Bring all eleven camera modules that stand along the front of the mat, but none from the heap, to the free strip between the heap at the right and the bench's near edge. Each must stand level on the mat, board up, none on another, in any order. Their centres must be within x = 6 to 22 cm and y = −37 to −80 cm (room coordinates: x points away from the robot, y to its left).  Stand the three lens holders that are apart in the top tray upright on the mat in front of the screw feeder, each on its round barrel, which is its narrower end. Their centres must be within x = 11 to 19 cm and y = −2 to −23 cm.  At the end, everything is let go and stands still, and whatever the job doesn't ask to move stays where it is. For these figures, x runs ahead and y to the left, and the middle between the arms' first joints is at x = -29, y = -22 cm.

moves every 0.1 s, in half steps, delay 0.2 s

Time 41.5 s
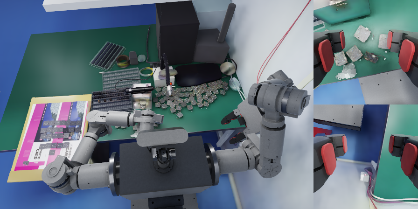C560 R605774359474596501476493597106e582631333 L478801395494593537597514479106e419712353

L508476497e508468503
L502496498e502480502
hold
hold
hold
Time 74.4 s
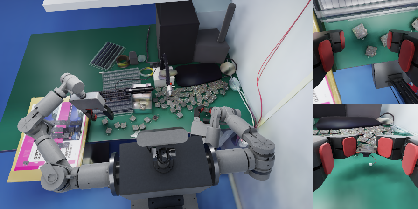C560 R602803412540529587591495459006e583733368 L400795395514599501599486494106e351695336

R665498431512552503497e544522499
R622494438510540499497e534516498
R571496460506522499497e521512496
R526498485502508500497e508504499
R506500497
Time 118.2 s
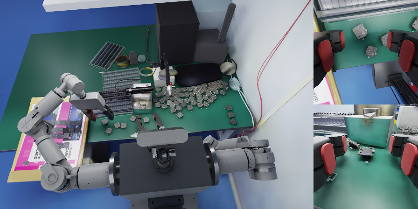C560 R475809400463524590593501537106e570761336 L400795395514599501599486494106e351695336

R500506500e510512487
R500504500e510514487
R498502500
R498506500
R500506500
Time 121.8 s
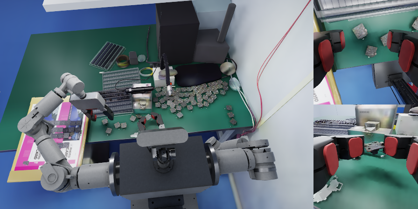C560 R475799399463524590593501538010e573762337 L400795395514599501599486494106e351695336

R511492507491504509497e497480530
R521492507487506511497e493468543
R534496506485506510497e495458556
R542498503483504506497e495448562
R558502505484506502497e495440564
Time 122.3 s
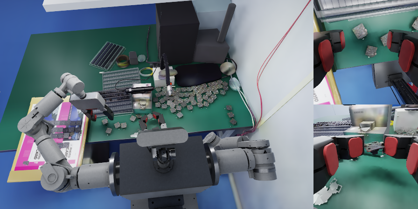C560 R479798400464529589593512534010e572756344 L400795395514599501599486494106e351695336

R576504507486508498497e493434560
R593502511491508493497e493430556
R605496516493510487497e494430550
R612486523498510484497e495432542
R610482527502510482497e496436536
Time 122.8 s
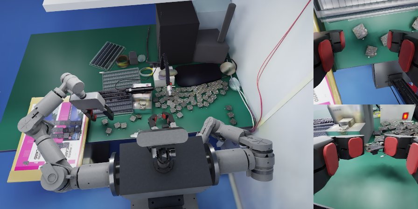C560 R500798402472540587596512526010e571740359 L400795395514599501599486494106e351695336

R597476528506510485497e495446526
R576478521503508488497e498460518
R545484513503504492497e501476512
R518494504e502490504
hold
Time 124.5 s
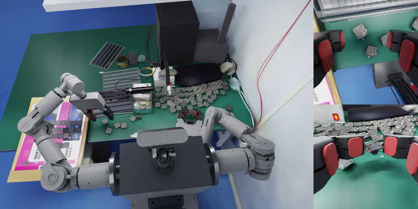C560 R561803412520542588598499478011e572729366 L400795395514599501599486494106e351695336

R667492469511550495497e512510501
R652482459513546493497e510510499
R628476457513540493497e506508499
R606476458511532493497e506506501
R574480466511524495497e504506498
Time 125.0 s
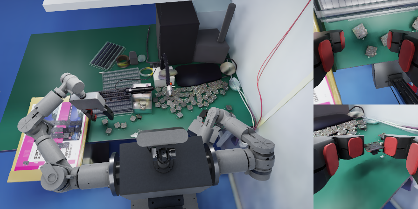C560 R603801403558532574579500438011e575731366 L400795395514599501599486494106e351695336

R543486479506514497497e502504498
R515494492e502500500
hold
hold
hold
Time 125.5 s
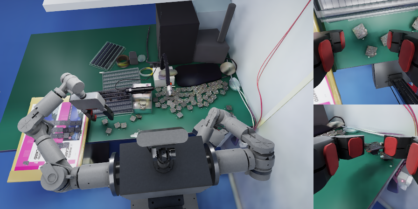C560 R613798399567527569571502430011e576732366 L400795395514599501599486494106e351695336

hold
R500512500
R500524500
R500528500
R500516500e482494496
R498518500e481492494
R498526500
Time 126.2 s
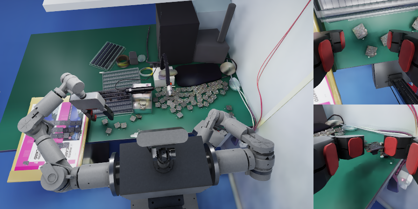C560 R614803398568527568571501429011e575734365 L400795395514599501599486494106e351695336

R500528500
R500516500
R498518500
R498526500
R500528498
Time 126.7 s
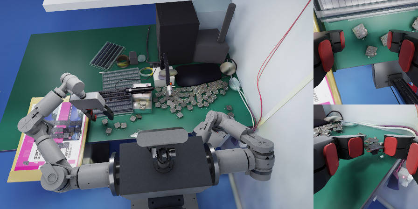C560 R614808399568526568571501429011e573736363 L400795395514599501599486494106e351695336

R500516500
R500508500
R498506500
R500506500
R500506500
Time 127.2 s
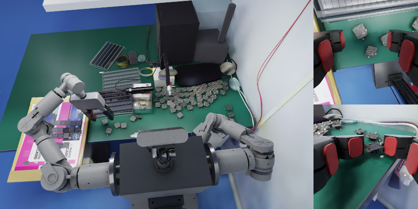C560 R614812398568527568571501429011e573738361 L400795395514599501599486494106e351695336

R500502500500500500540
R498498498500500500540
R496494498500500500540
R496490498500500500530e508502503
R496484498500500500523e507500505
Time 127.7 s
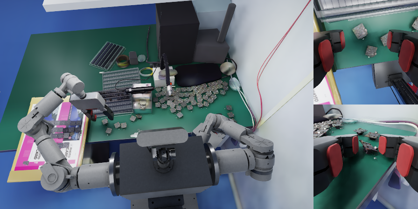C560 R613812398568527568571502429067e573738361 L400795395514599501599486494106e351695336

R498480498
R498466498500500500512
R498452498
R498446500500500500530
R500442500500500500540
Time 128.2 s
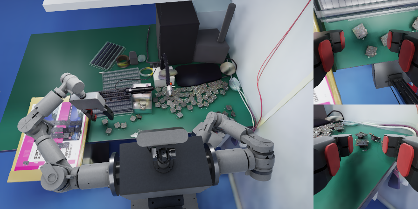C560 R612805397568527569571502429063e573735363 L400795395514599501599486494106e351695336

R502466500500500500507e489468511
R500490502e486482502
hold
hold
hold
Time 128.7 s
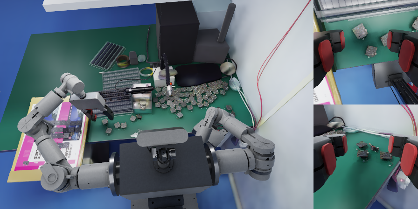C560 R613797398568527569571502429106e573729367 L400795395514599501599486494106e351695336

R512496501500504498500e502496502
R544486505501514494500e509480513
R586470506503526490500e517456526
R619454498503540490500e524434535
R635446484505554495500e532412540
R635448464508566501500e538396537
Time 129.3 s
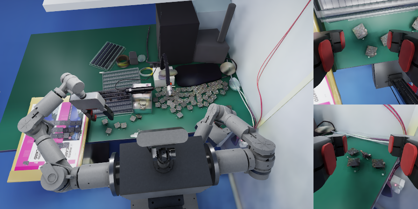C560 R629792398580522555557499418106e576719370 L400795395514599501599486494106e351695336

R614462441511572511500e541384529
R579482429515576526500e548372520
R532506433521574541500e551364508
R479528455526570551500e553366494
R431540486529562558500e550374482
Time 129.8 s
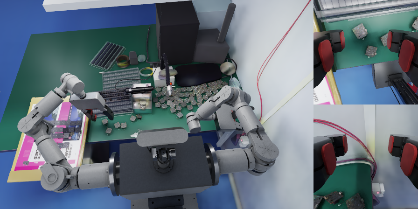C560 R654784383594535498493513401106e587690376 L400795395514599501599486494106e351695336

R398538526533552560500e548386471
R383524557535540559500e544400465
R385506571532530550500e538416464
R408496566526520537500e525444473
R442492546516512522500e516468482
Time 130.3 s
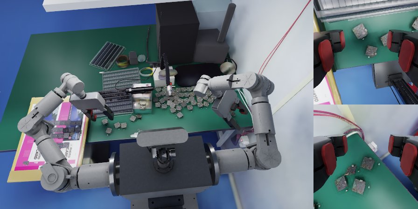C560 R629792391556580481443521421106e598663371 L400795395514599501599486494106e351695336

R478496518505504509500e507488493
hold
hold
hold
hold
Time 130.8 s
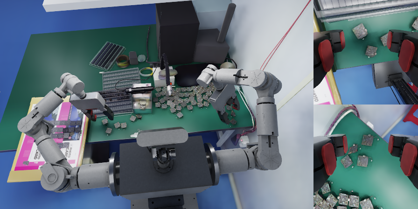C560 R621791397547587484437521425106e603656368 L400795395514599501599486494106e351695336

R502504498502506504500e512496497
R507516493502520514500e539490493
R509526491507538529500e570482484
R504532500513554540500e598478471
R501530524521562545500e611480463
R503520547525562545500e612486455
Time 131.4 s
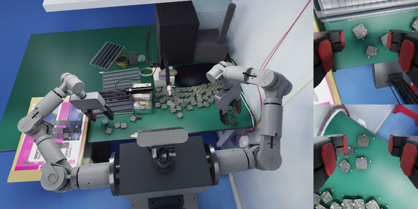C560 R623796395525595479417510445106e615654364 L400795395514599501599486494106e351695336

R509508561527560541500e602492452
R513502562525548531500e580498457
R513500540514530518500e549502474
R504498517505512507500e519502490
hold
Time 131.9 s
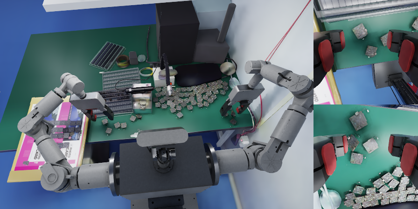C560 R625799408487599497402487488106e636651355 L400795395514599501599486494106e351695336

hold
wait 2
R497510506
R495520509
R497516506
R500512502
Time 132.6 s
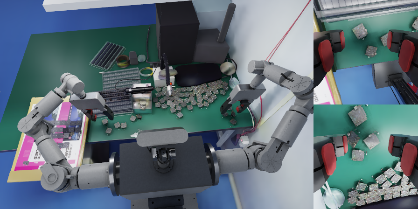C560 R625801409487599498402487489106e638652355 L400795395514599501599486494106e351695336

R500516500e514514502
R500518500e516516502
R500516502
R500514500
R500510500
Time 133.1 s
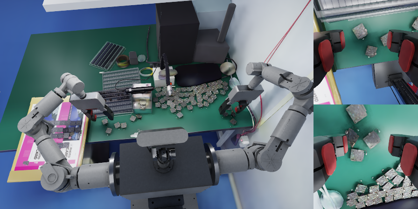C560 R625805410487599498402487489106e639655356 L400795395514599501599486494106e351695336

R490504497
R481500494
R477500491
R477500493
R477500493
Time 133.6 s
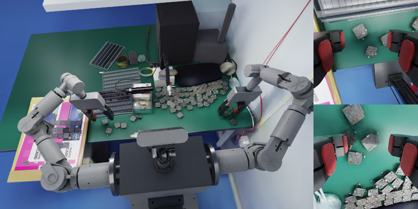C560 R621806409487599498402487489106e638655357 L400795395514599501599486494106e351695336

R479500493
R479500491
R477500493
R488478497
R500456500
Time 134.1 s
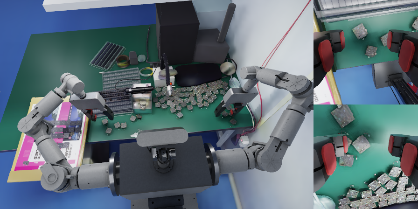C560 R615806407487599498402487489106e636652356 L400795395514599501599486494106e351695336

R516446504
R525444509
R515468506
R504492500
hold
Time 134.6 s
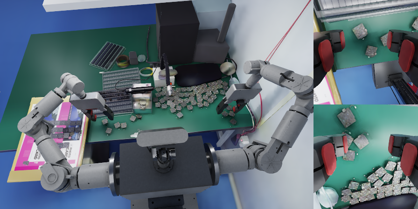C560 R618794409487599499401487489106e637649353 L400795395514599501599486494106e351695337

hold
L512500499e505496505
L545502495496504496500e520488516
L584504488491508493500e541476531
L617504482489510493500e561462543
L634504477489510493500e577450545
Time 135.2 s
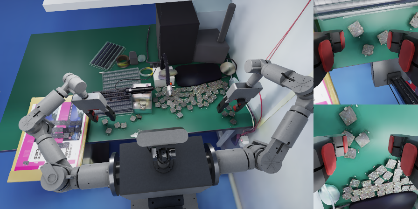C560 R618794409487599499402487489106e637649352 L408796393516599497598484493106e356692340

L640502478489506493500e590442543
L637502484491502495500e606436539
L623504494494496499500e613434529
L609504511500492502500e619436518
L593504527506490503500e616442506
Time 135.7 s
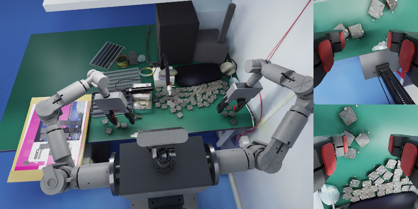C560 R618794409487599499402487489106e637649352 L443798389520597487597479491106e380678349

L575504545510486503500e609452497
L562500554512486503500e600462492
L546496558514488504500e584472488
L531496548512490503500e562480487
L516496532508494501500e535488492
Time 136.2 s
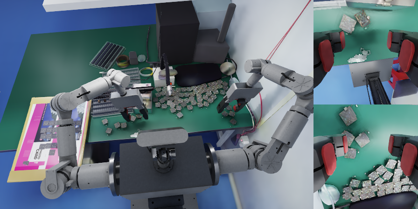C560 R618794409487599499402487489106e637649352 L462799400518598497598482501106e405666350

L507498513e512496497
L502498502
hold
hold
hold
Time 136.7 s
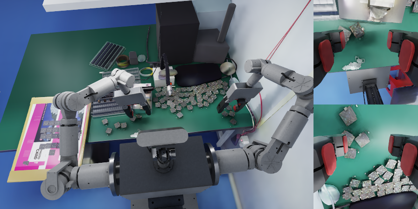C560 R618794409487599499402487489106e637649352 L464798405517598502598483503106e411665349

hold
L502502500
L500504502
L500506502
L500504500e479518510
L500504500e473520511
L500506502
L500506500
L500506500
hold
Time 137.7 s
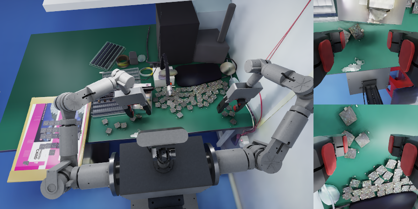C560 R618794409487599499402487489106e637649352 L464799405518598502598482502106e408667351

Le487512505
L500504500e487514507
L498506500
L500506500
L500506500
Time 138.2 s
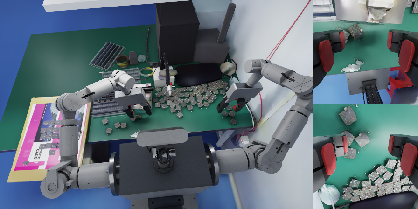C560 R618794409487599499402487489106e637649352 L464800405518598502598482502106e407669351

L500504500
L500504500
L500506500
hold
L500502500
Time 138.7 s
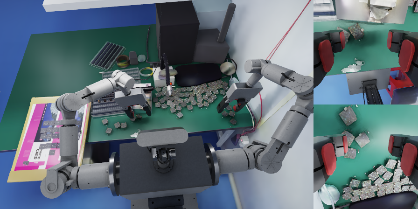C560 R618794409487599499402487489106e637649352 L464801405518598502598482503106e407670352

L500504500
L500506502
L500506500
L500504500
L502504500
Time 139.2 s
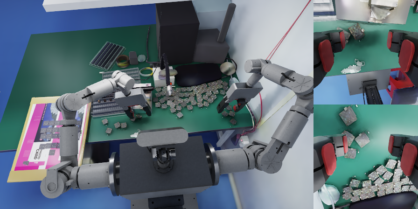C560 R618794409487599499402487489106e637649352 L464802405518598502598482503106e407670352

L500506500
L500506502
hold
hold
L500504500
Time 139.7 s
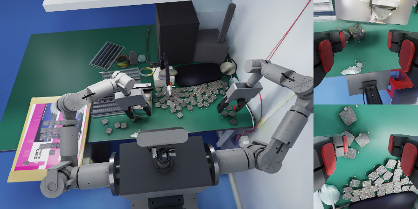C560 R618794409487599499402487489106e637649352 L464804405518598502598482503106e407671352

L500506500
L500504502
L500504500
L500506500
L500506502
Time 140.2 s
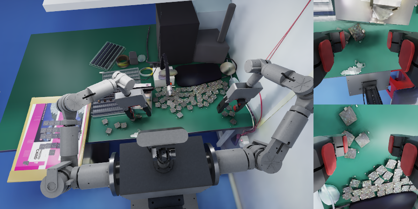C560 R618794409487599499402487489106e637649352 L464804405518598502598482503106e407671352

L500504502
L502502500
L500502500
L500504500
hold
L502502500
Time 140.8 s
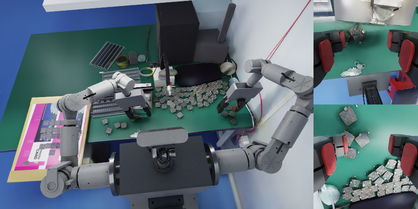C560 R618794409487599499402487489106e637649352 L464806405518598502598482503106e407672353

L500504500
L500504500
L500504502
hold
L500504500
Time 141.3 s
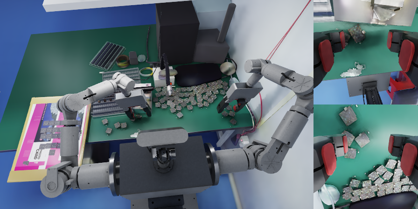C560 R618794409487599499402487489106e637649352 L464807405518598502598482503106e407672353

hold
L500502500
L500504500
L500504500
L500502500
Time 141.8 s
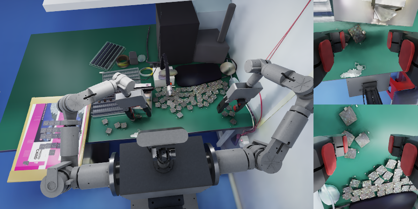C560 R618794409487599499402487489106e637649352 L464807406518598502598482503106e407673353

L502502500e494510503
L500504500e494510503
L500500500
L500500500
L498500500
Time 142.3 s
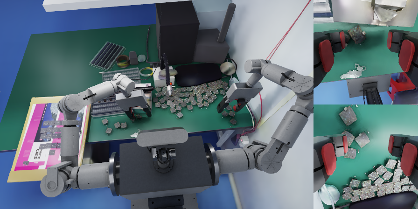C560 R618794409487599499402487489106e637649352 L464808406517598502598483503106e407674353

L500496500
L500496498
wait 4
L500500496
L501500492
L500500486
L502500484
